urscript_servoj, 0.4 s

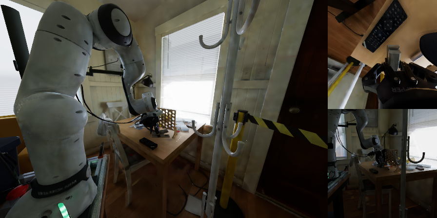R joints 34 18 -1 -136 -38 158 90, 448 278 69, 24 -11 -96, 36 93 -2, 37. Camera 176 -372 439, 42 88 -22, 90 -43 2
servoj([0.5881, 0.3169, -0.0135, -2.3776, -0.6611, 2.7529, 1.5689])
rq_move(149)

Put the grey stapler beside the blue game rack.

servoj([0.5862, 0.4599, -0.0471, -2.2791, -0.7236, 2.8421, 1.5604])
rq_move(255)
